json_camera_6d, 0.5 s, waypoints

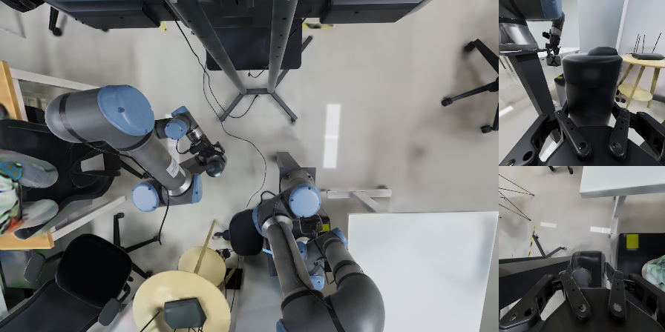R 337 305 1128, 27 -51 82, 24 86 46, 66. L -158 -2 1103, 49 77 40, -86 48 14, 81. Camera 1840, -7 19 -98
{"right": {"position": [0.337, 0.305, 1.128], "rotation": [0.934, -0.074, -0.348, 0.238, 0.858, 0.455], "gripper": 0.066}, "left": {"position": [-0.158, -0.002, 1.103], "rotation": [0.090, 0.416, -0.905, -0.864, 0.484, 0.136], "gripper": 0.081}}

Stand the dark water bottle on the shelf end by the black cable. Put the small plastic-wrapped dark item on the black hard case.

{"right": {"position": [0.227, 0.409, 1.274], "rotation": [0.870, 0.435, -0.231, -0.293, 0.834, 0.468], "gripper": 0.027}, "left": {"position": [-0.231, -0.183, 1.079], "rotation": [0.130, 0.361, -0.923, -0.721, 0.674, 0.162], "gripper": 0.041}}
